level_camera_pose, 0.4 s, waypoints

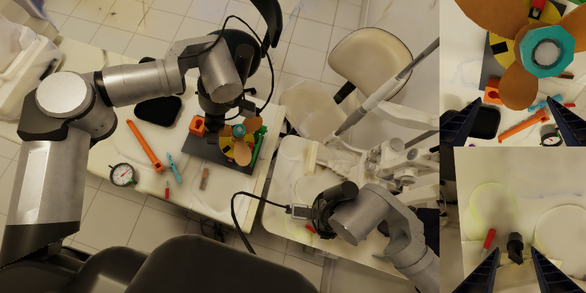R 310 752 28, 0 100 1, 14 -1 99, 50. L -19 642 293, -1 100 -1, -5 -1 -100, 103. Camera 786, 0 94 33, 100 0 0
R578688257500600501514499599050 L495660323499600499495499400103

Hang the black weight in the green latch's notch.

R578693257500600500514500599046 L495660323499600499494499400103
